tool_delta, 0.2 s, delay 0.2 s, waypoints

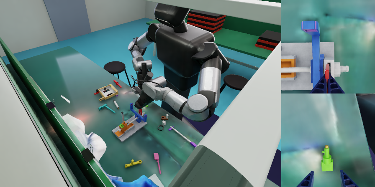R 38 819 871, 5 99 -13, 92 0 39, 37. L -3 745 708, -29 90 31, 74 0 67, 4. Camera 871, 0 65 76, 100 0 0

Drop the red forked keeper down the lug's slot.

R500500500500500500499 L500502500500499499496
